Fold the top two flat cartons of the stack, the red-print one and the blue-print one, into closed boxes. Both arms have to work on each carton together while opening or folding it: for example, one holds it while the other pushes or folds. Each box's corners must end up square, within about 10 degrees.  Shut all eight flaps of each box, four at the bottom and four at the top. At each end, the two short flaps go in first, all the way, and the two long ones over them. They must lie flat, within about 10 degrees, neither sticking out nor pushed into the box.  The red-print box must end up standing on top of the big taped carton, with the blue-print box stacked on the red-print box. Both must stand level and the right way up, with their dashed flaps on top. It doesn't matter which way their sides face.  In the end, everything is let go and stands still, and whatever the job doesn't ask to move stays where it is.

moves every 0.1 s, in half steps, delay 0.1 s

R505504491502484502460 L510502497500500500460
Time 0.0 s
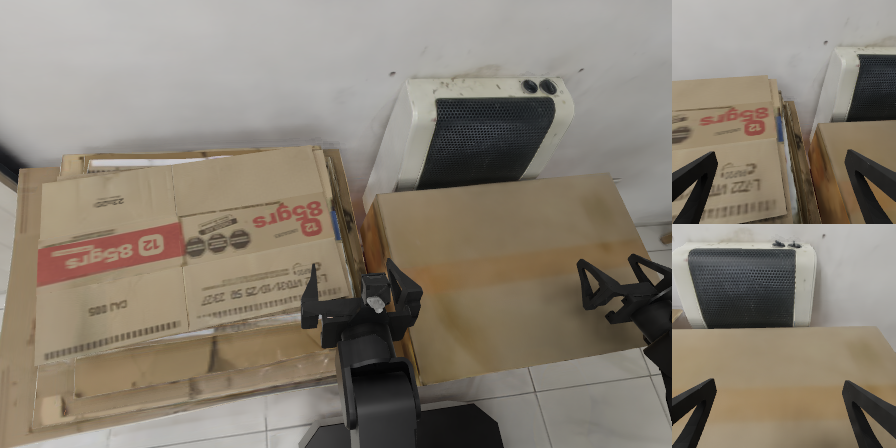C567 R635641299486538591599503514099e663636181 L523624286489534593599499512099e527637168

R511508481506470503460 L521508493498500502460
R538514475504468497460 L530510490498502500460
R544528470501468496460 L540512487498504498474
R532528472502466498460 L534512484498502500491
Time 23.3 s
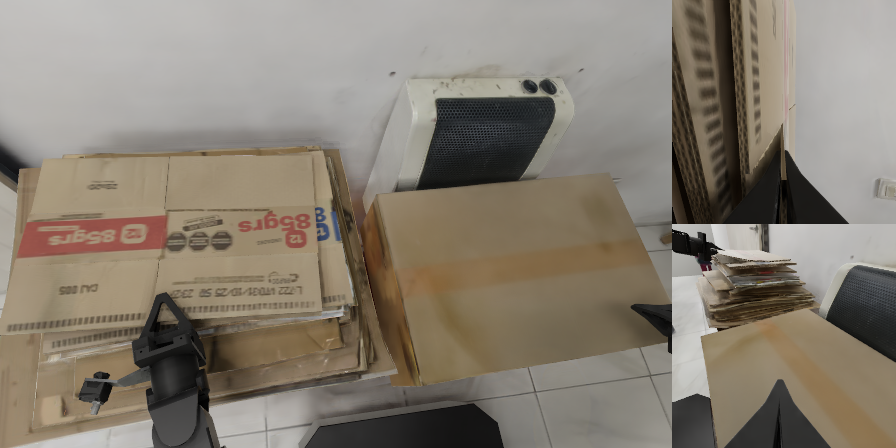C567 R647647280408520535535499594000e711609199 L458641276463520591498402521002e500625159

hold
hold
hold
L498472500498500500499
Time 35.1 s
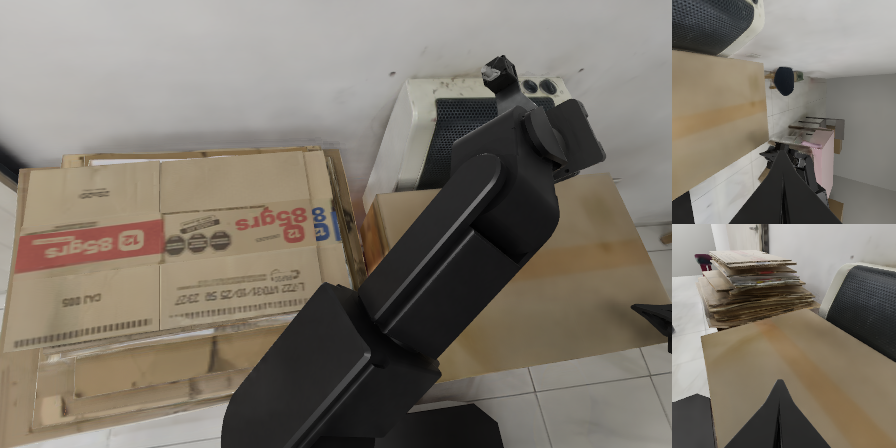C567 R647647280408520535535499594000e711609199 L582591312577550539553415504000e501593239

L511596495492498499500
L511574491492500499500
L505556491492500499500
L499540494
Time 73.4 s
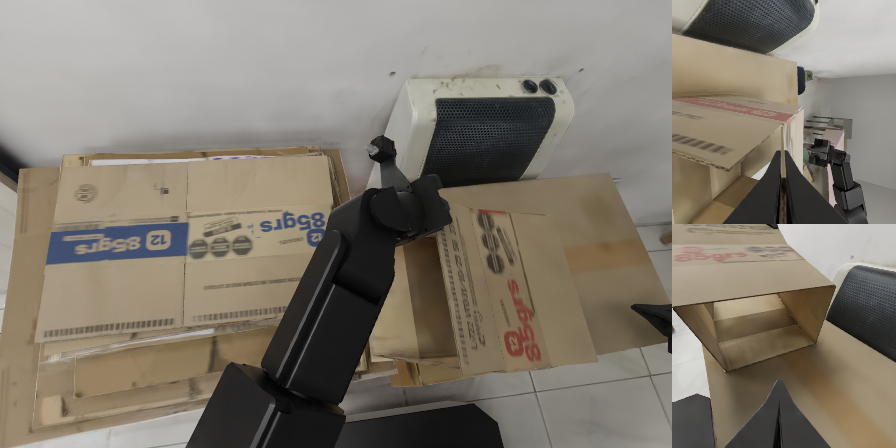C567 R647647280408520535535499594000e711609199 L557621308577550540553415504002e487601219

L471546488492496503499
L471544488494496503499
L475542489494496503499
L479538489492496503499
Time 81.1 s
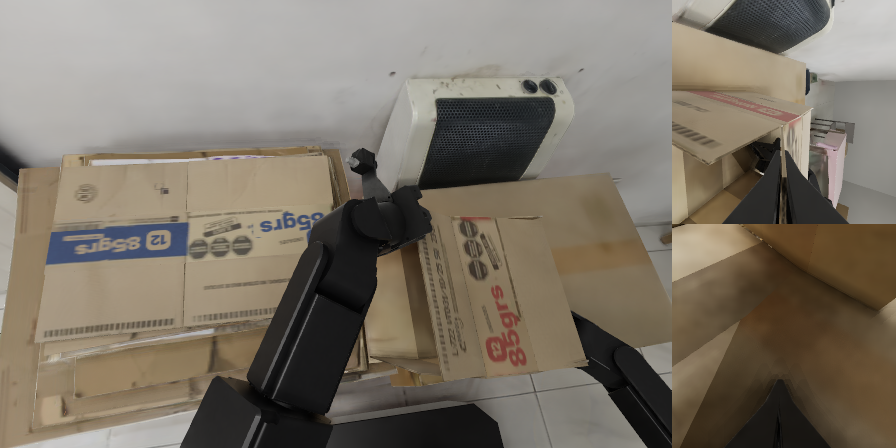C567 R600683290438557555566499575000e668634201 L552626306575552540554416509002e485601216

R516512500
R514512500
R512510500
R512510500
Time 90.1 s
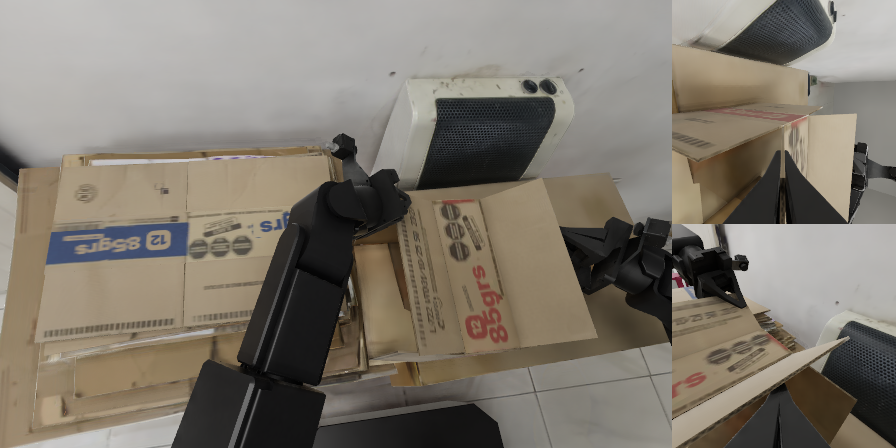C567 R596624305417515553554499584000e674629214 L546628313576551541553416507002e486599220

R552574545490504487500
R560572550494504487500
R556564550494504487500
R554566546492504487500
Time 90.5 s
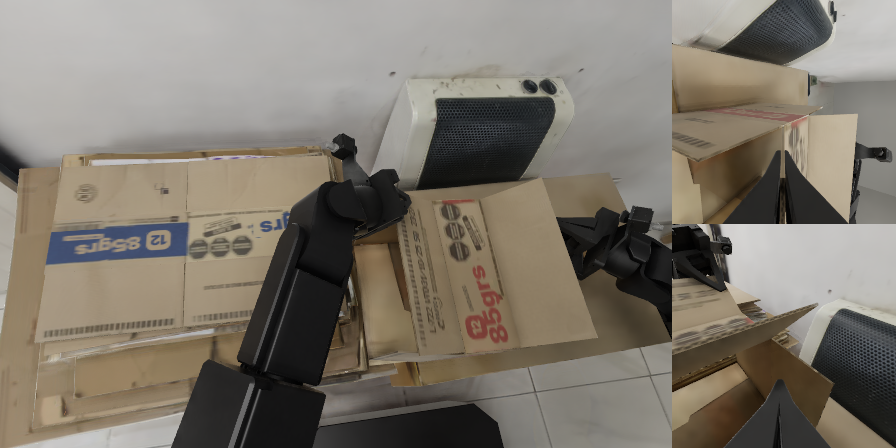C567 R601633312417518553554500584000e676626220 L546628313576551541553416507002e486599220

R556568546493504489500
R555566542493504489500
R542564548492504487500
R525564554494504487500
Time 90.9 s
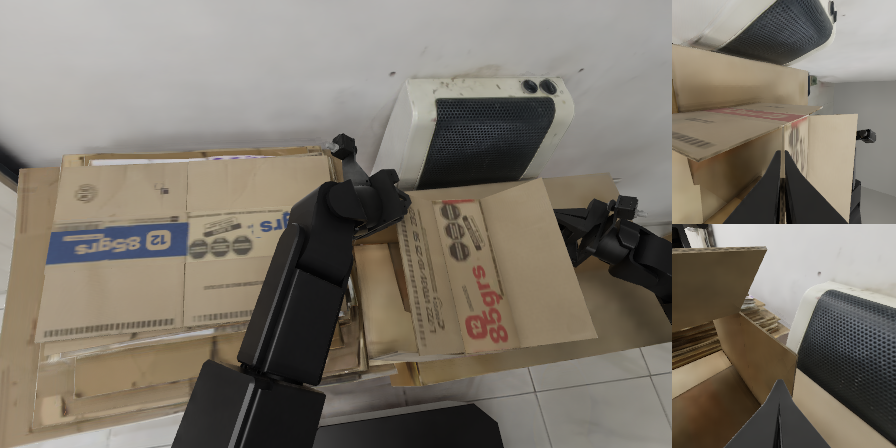C567 R606641320418522553554500584000e677622227 L546628313576551541553416507002e486599220

R514562560493504489500
R508562558491504491500
R474548531493502495500
R441534506492502497500
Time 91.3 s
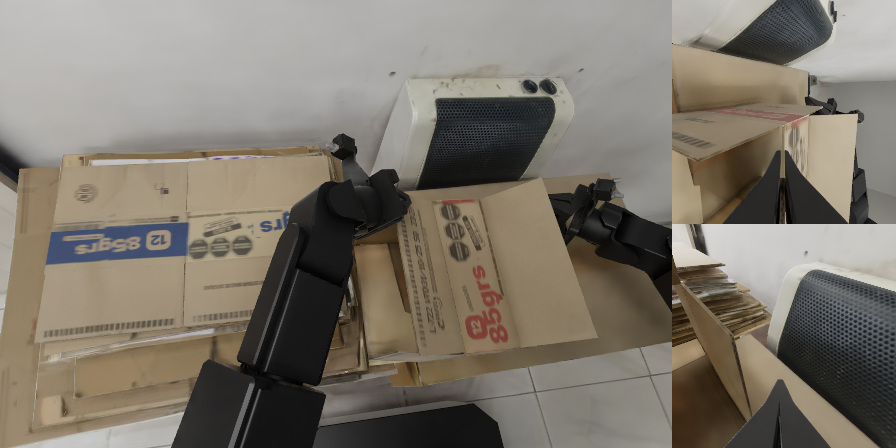C567 R607649331420527554555498583000e674617237 L546628313576551541553416507002e486599220

R433520491
R467516461
R509516437
R519516434
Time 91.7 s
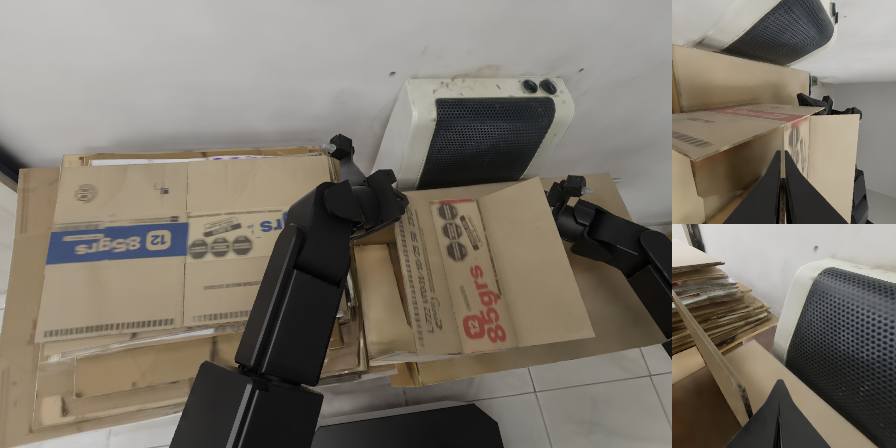C567 R598650330421528554556500583000e668619238 L545628313575552541554416508002e486599220

R513518431 L506498499
R513508435 L506496501
R511500433 L506496501
R499512433 L506496501
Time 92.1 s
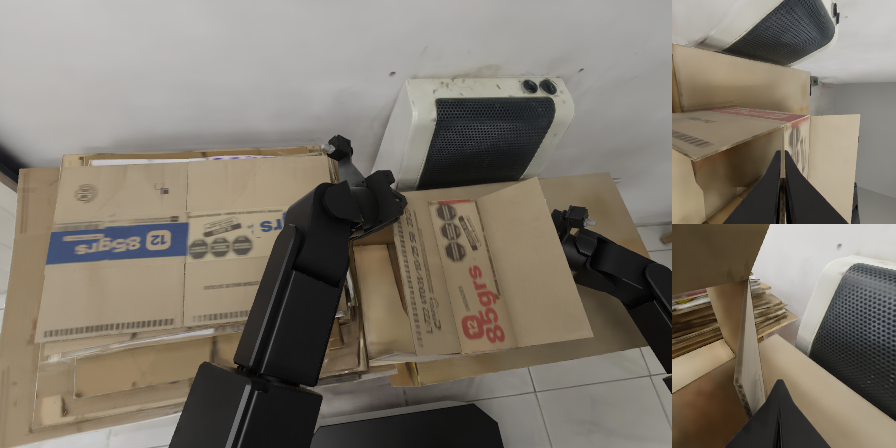C567 R595651316419528552554500584000e670626226 L545629313575552541554416508002e485599219

R488510440 L504496501
R479504449 L504496501
R465504457 L504496501
R462508467 L504496501
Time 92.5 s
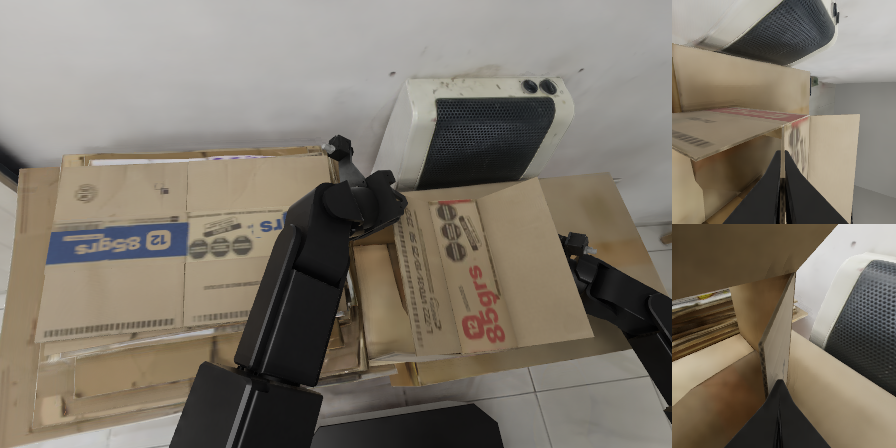C567 R592651306420528553555500583000e670629216 L545629313575552541554416508002e486599219

R471508476 L504496501
R477514477 L504496501
R483516478 L504496501
R487518480 L504496501
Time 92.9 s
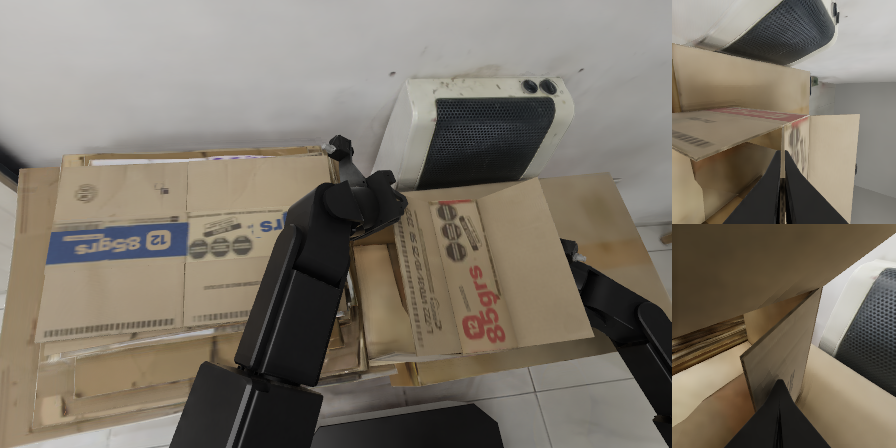C567 R586650304420527554555499583000e667631214 L545629313575552541554416508002e486599219

R486518484 L502496500
R486516486 L502496500
R486516486
R486516486
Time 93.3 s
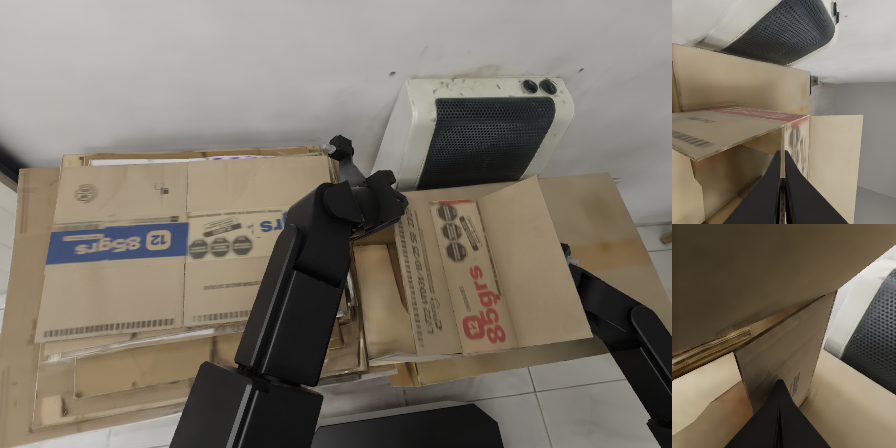C567 R583650303420527553555500583000e665632214 L545629313575552541554416508002e486599219

R494516487
R498516488
R502516488
R503518490
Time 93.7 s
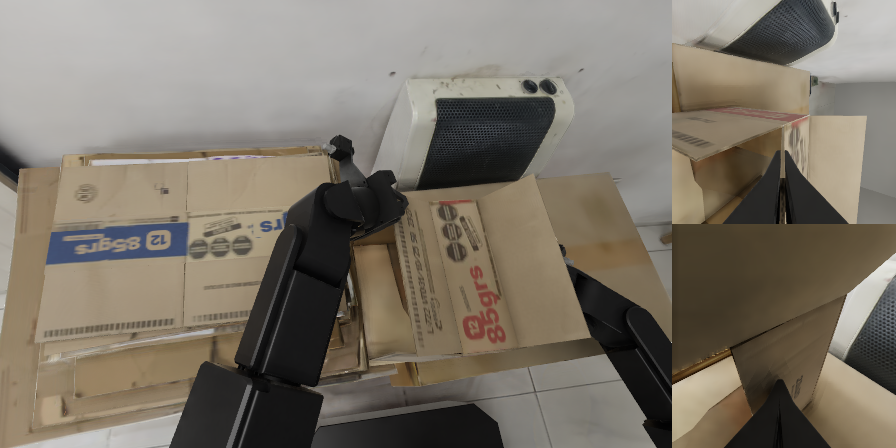C567 R582650302420527553555500583000e664632214 L545629313575552541554416508002e486599219

R503518490
R501514490
R501510494
R500504498
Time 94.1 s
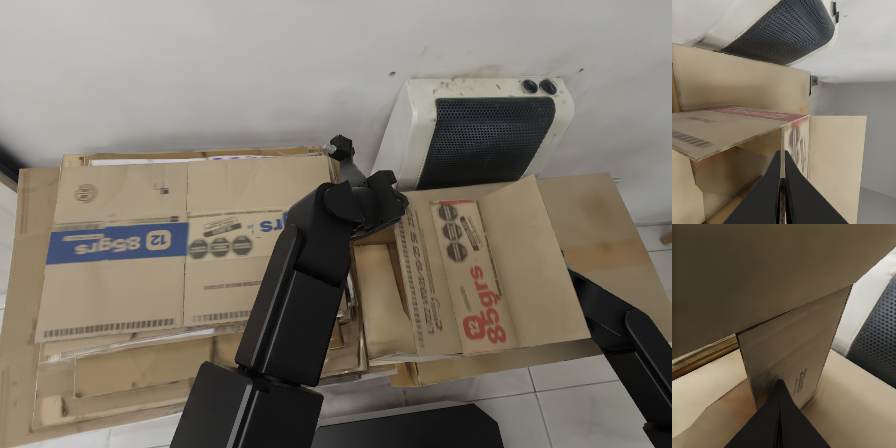C567 R582652301420528553555500583000e664633213 L545629313575552541554416508002e486599219

hold
R528500488500496500500
R554502473500492500500
R568504475
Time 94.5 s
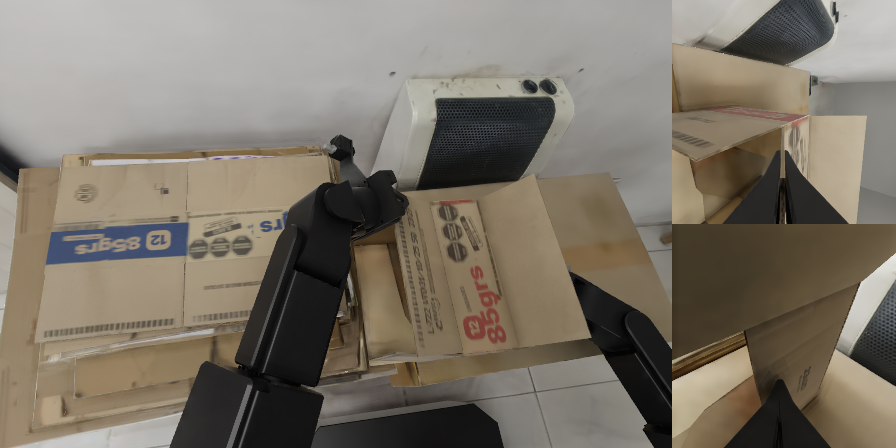C567 R582652299418528551553501585000e665632212 L545629313575552541554416508002e486599219

R589508482501498494500
R585496481502496498500
R575494484
R579500482503496496500
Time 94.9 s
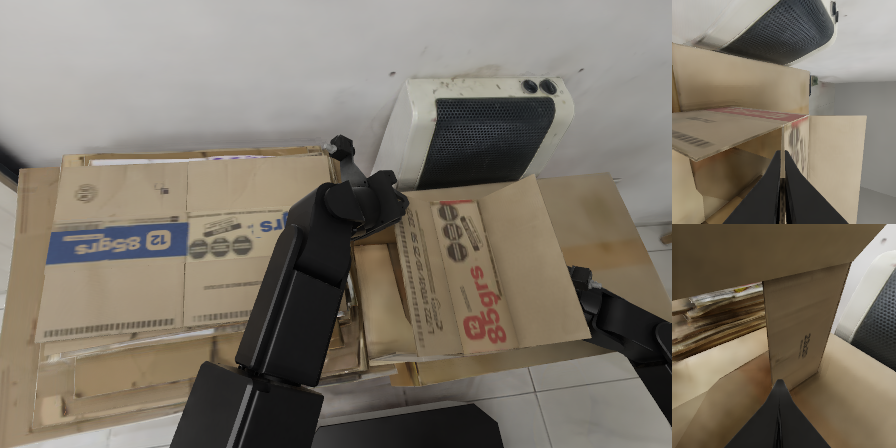C567 R593653293417529547549500587000e675631207 L545629313575552541554416508002e486599219

R580496474500494498500
R577496484501496496500
R581498483503496496500
R578494476502494500500
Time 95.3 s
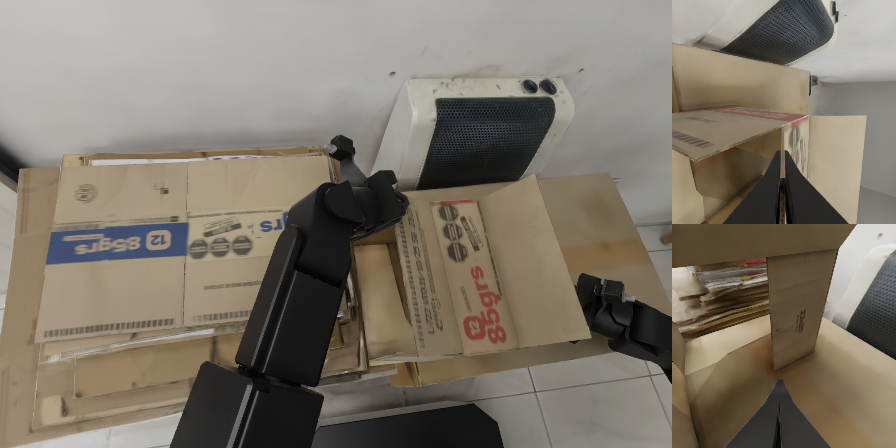C567 R604653287414529543545500589000e684627203 L545629313575552541554416508002e486599219

R575498480
R555500465
R528494443
R513492447
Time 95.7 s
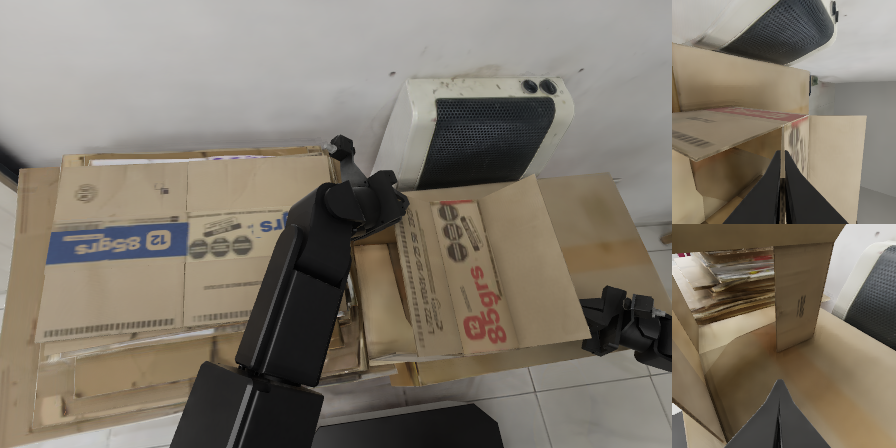C567 R613654281414529541543500590000e692624198 L545629313575552541554416508002e486599219

R519494448
R525486451
R524488455
R522500444
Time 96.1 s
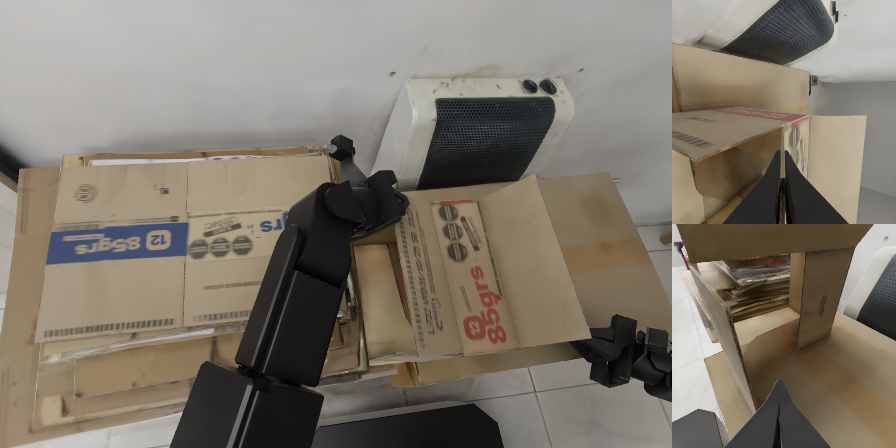C567 R613653269413528541543502590000e694624187 L545629313575552541554416508002e486599219

R521492446
R520490456
R494498473
R466494495
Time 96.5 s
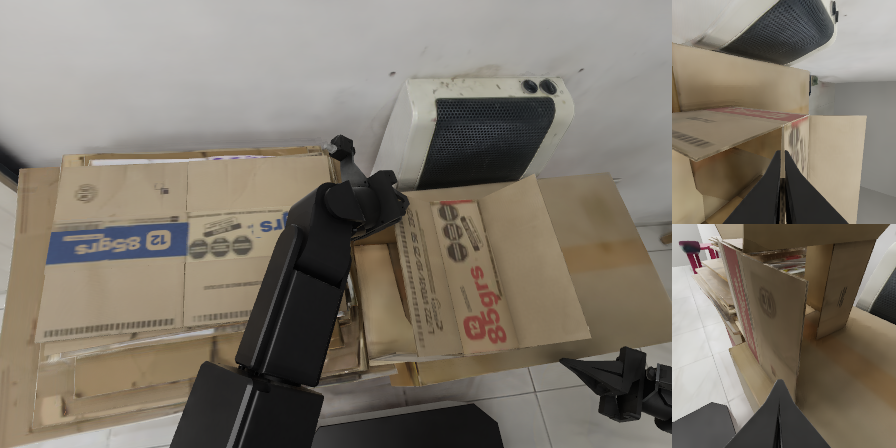C567 R614654258413529541543502590000e695622178 L545629313575552541554416508002e486599219

R444486494
R427484488
R452486526
R481488564
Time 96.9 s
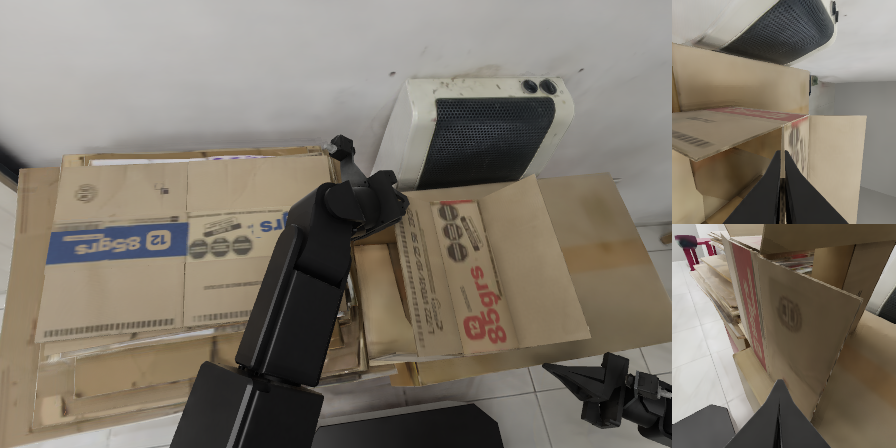C567 R605654256414530541543501590000e690625177 L545629313575552541554416508002e486599219

R503490585
R489492581
R471500569
R461498565
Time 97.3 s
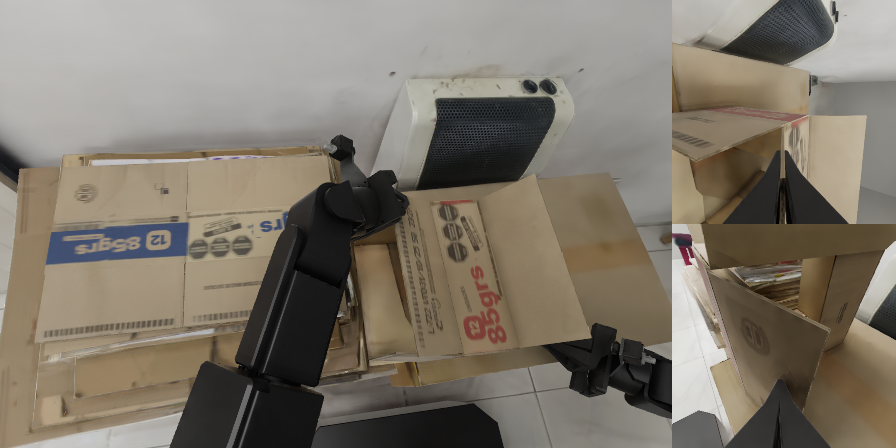C567 R602653269414530542543499590000e687628187 L545629313575552541554416508002e486599219

R453492552
R459498535
R461500523
R467500522
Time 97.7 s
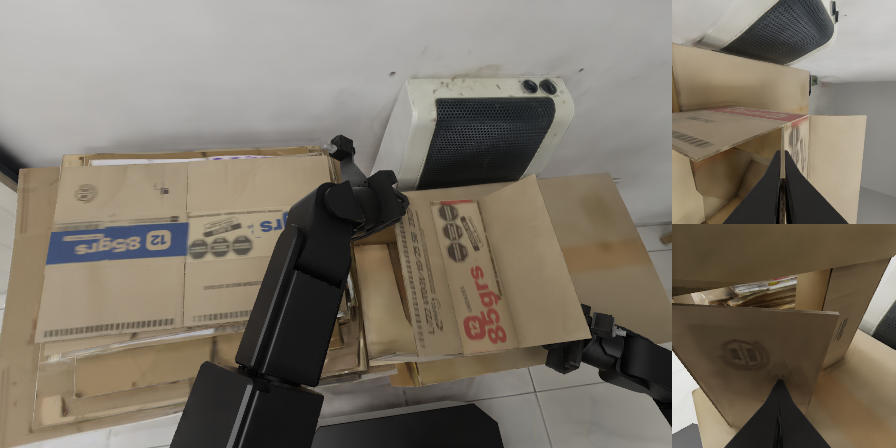C567 R594653276413528541543500590000e680631195 L545629313575552541554416508002e486599219

R477496523
R487496520
R488496515
R488496513
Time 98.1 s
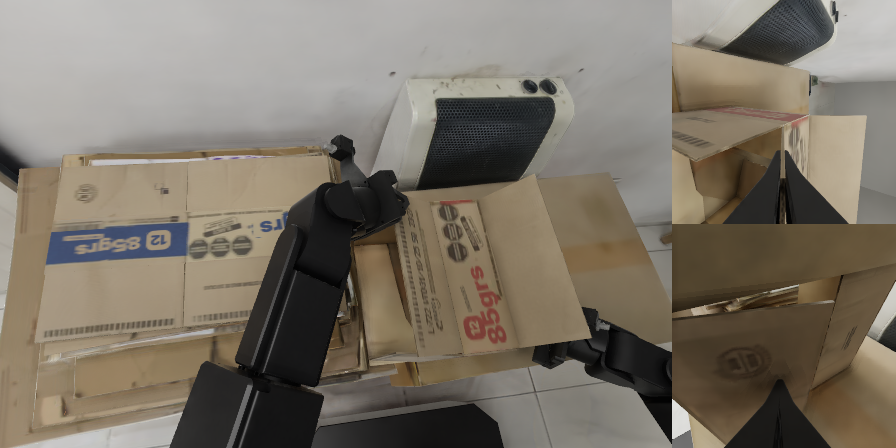C567 R589653278413528541543500590000e676632197 L545629313575552541554416508002e486599219

R482494512
R482494512
R484494512
R486496512
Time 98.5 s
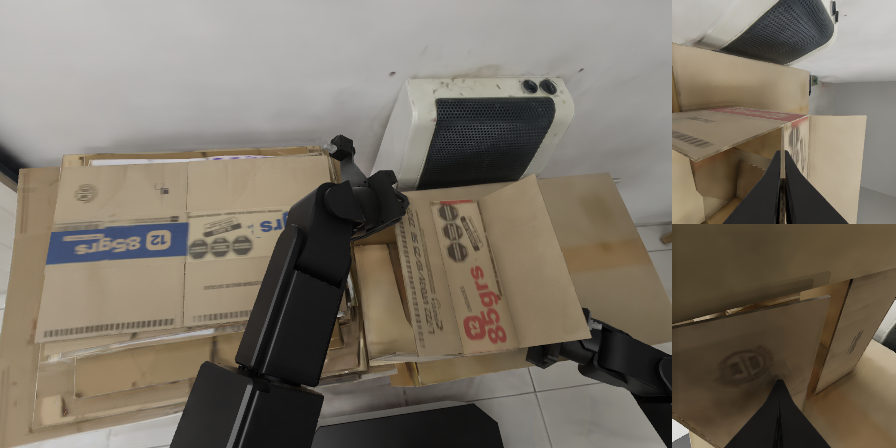C567 R586653278413529541543500590000e674633197 L545629313575552541554416508002e486599219

R492496511
R496496512
R500496512
R500496512
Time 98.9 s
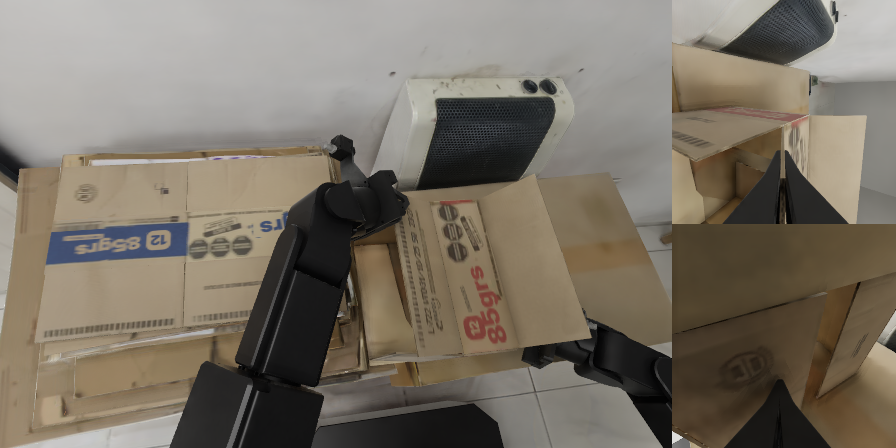C567 R585653278413528541543501590000e673633198 L545628313575552541554416508002e486599219

R500496512
R500494512
R501496510
R501498504
hold
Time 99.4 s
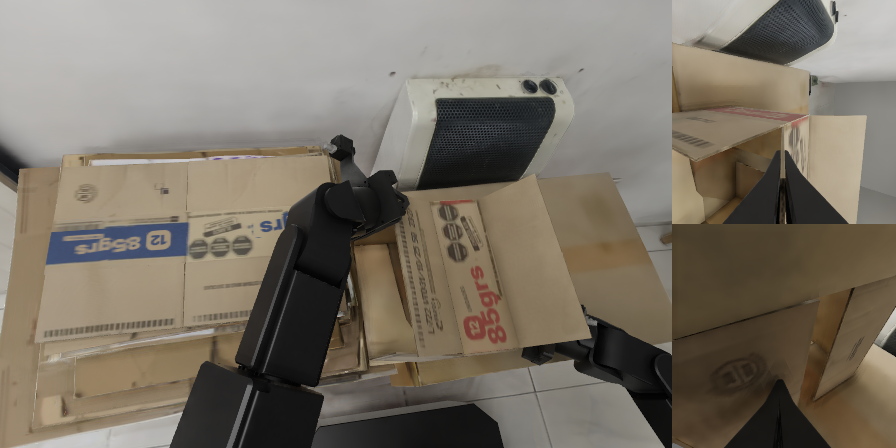C567 R585652279413528541543500590000e673633199 L545628313575552541554416508002e486599219

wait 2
R529478508498500498500
R558458516499500496500
R583434525504500497500
R600434534505502493500
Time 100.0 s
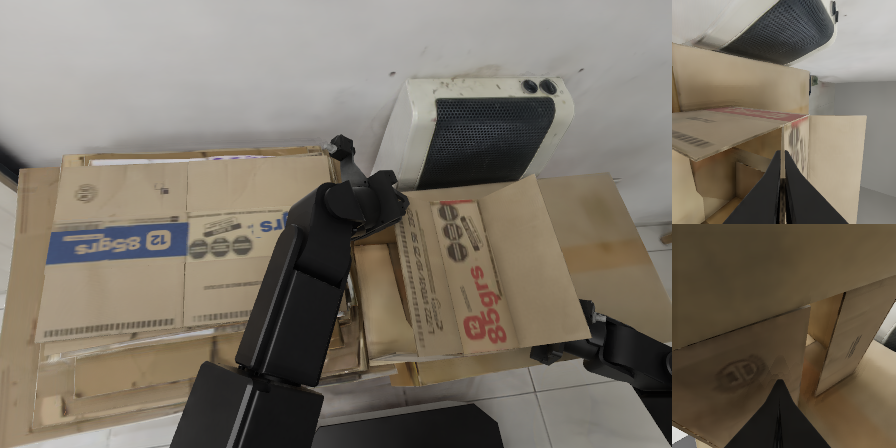C567 R589649279413530539542503591000e675632199 L545628313575552541554416508002e486599219

R593434529505502493500
R584432523505500493500
R561424524503500490500
R542416530502500486500
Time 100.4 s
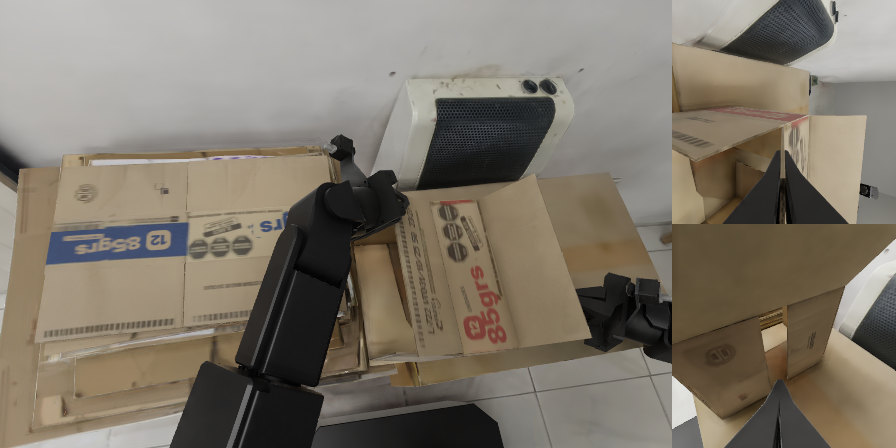C567 R604638284415535539543503590000e686627202 L545628313575552541554416508002e486599219

R520404529502500488500
R519404525504498488500
R521410521504498488500
R525414522502498486500
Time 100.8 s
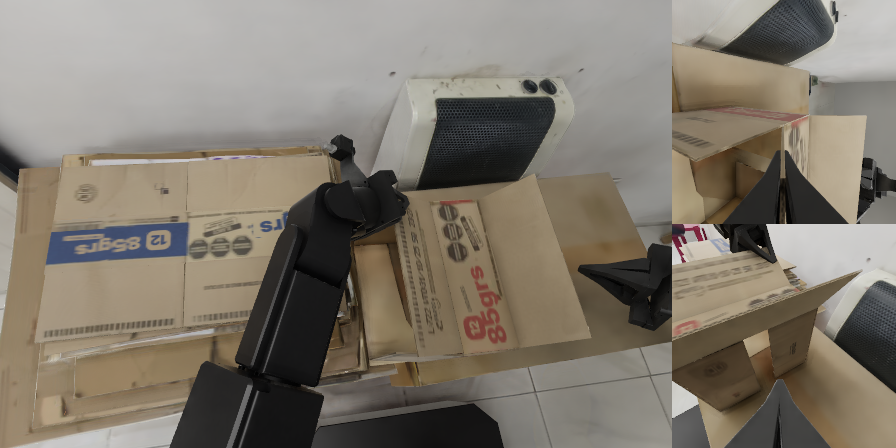C567 R609623289418543539544502590000e690622211 L545628313575552541554416508002e486599219

R494428513498498484500
R467442508498498482500
R444448496498494486500
R434448495496494487500
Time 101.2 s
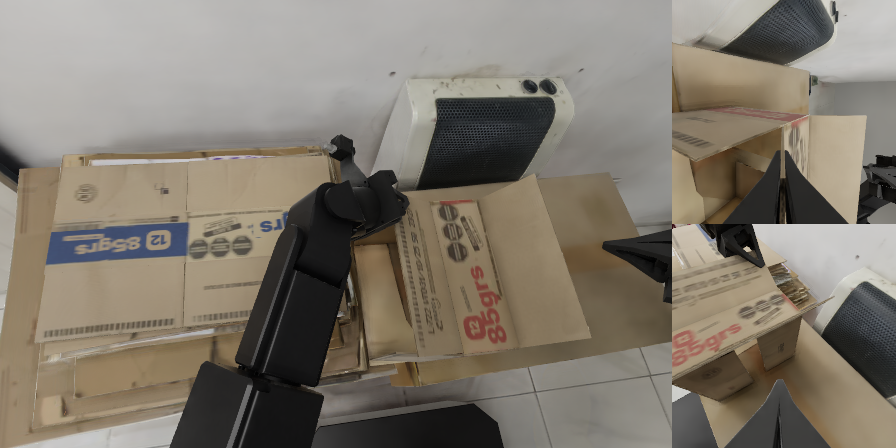C567 R608612294426555538545500589000e690618222 L545628313575552541554416508002e486599219

R425462490496494487500
R421478485498494488500
R420498481496496487500e457488553
R420500481494496487500e462478557
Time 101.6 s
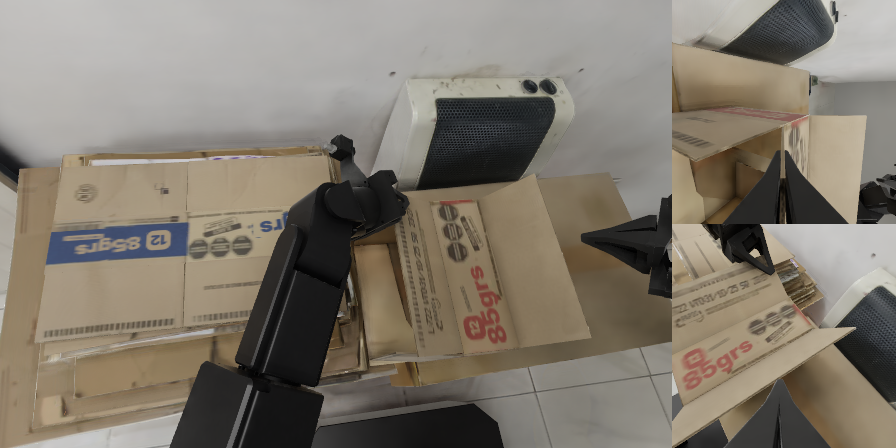C567 R595608293432565534545501589000e681617233 L545628313575552541554416508002e486599219

R467522490498494486500
R501544496499494494500
R528568500495500493500
R549576498493504493500e556490473
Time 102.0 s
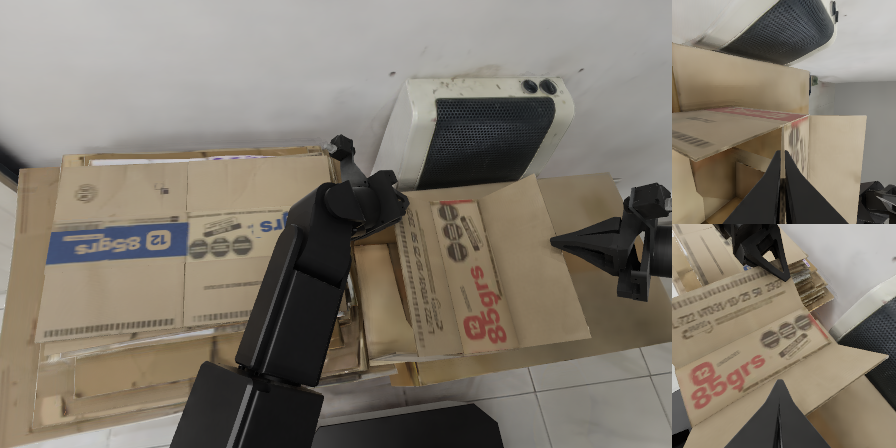C567 R587610292434568531542499591000e678614239 L545628313575552541554416508002e486599219

R560566502497504496500e569484469
R568560503499502496500
R561560500496502499500
R549566498497502506500
